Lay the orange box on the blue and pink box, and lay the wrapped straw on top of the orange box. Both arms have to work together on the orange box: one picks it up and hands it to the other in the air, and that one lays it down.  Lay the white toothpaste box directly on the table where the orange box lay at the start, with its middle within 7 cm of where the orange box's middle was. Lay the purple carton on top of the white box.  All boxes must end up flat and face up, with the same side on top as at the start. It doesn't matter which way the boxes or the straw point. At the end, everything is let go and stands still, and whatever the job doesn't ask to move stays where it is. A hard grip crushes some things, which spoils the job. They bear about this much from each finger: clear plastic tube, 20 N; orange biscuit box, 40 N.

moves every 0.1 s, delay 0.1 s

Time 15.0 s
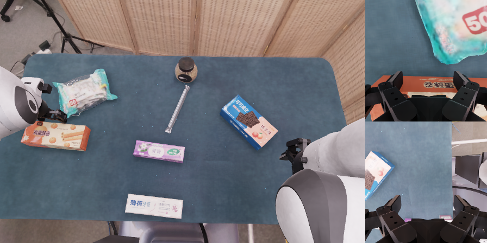C569 R563639267497600498489498401085e553552151 L373705326498600500600502494080e415565249

L498497446
L499494441
L501493440500502498500
L502492440500502498500
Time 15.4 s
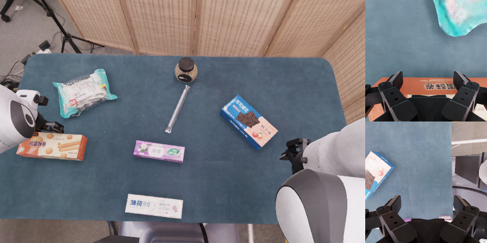C569 R563639267497600498489498401085e553552151 L371706314498600499600502494080e415562245

L502492442501502498500
L503493442501503498500
L502493443501502499500
L502494443501501499500
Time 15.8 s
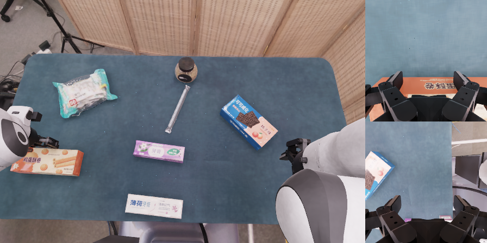C569 R563639267497600498489498401085e553552151 L370706300499600499600501495080e414557238

L500494444501494499500
L498494445501488499500
L498494446501482499500
L499494447501478499500
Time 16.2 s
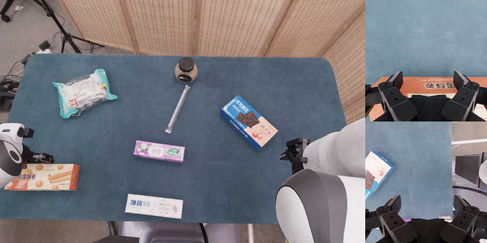C569 R563639267497600498489498401085e553552151 L368706285499600499600501504080e414554232

L502495449501475499500
L505495449502474499500
L509495451502474499500
L512496452501475499500
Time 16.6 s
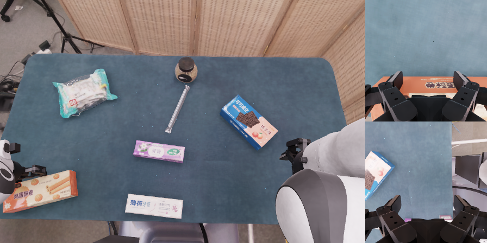C569 R563639267497600498489498401085e553552151 L365705271499600499596501529080e414551226

L513496461501480499500
L513496469501485499500
L511491482502492498500
L509486491503497497500
